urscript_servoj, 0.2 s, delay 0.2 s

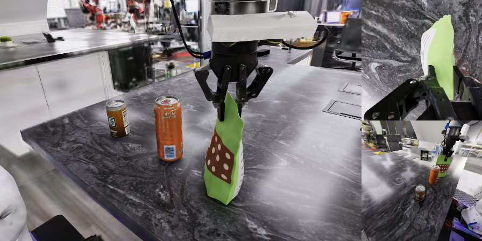R joints 3 -26 -23 -133 -10 107 -62, 389 -167 173, -1 1 -100, -72 70 1, 27. Camera 14 -382 372, 66 60 -45, 66 -75 -3
servoj([0.0460, -0.4601, -0.3946, -2.3131, -0.1690, 1.8720, -1.0823])
rq_move(178)

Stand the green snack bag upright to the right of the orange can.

servoj([0.0489, -0.4506, -0.4085, -2.3114, -0.1742, 1.8950, -1.0844])
rq_move(255)
